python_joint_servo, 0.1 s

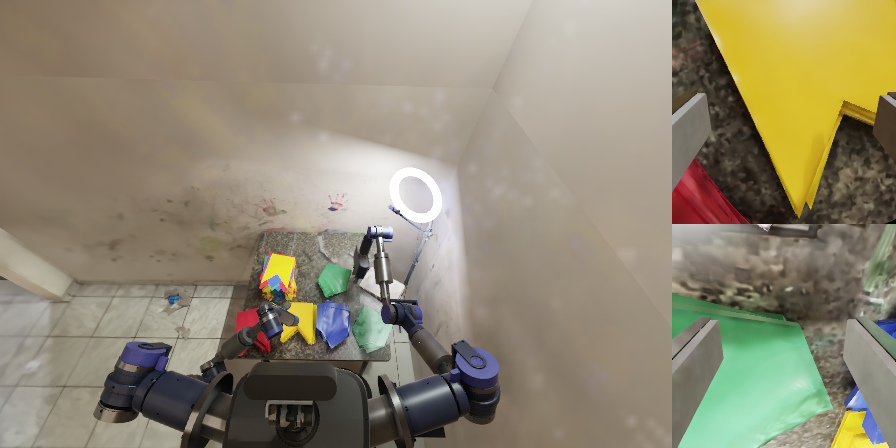R joints 149 -94 -67 -46 -9 113 95, 567 -179 112, -20 17 -96, -98 -4 20, 50. L joints 68 99 -46 -111 2 117 -34, 356 133 132, 29 -11 -95, -44 -90 -3, 68. Camera -96 -66 1356, 63 -1 -78, 1 -100 2
right.servo_j([2.595, -1.645, -1.177, -0.810, -0.150, 1.967, 1.651])
right.gripper.move(0.050)
left.servo_j([1.191, 1.725, -0.807, -1.929, 0.031, 2.035, -0.585])
left.gripper.move(0.068)

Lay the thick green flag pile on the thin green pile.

right.servo_j([2.590, -1.637, -1.138, -0.810, -0.133, 1.954, 1.687])
left.gripper.move(0.067)
